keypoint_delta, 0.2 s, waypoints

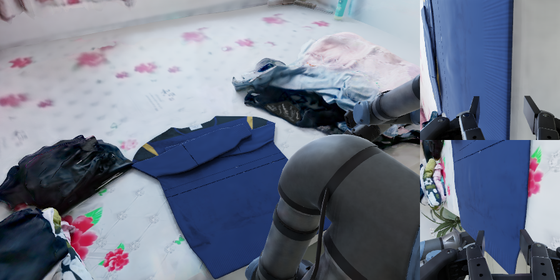R 428 756 770, -78 51 -36, 47 86 21, 43. L 195 839 457, -34 55 76, 22 84 -50, 52. Camera 866, 0 66 75, 100 0 0

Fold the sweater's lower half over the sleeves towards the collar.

R500500500502504501498496499 L499518506496495507497483505
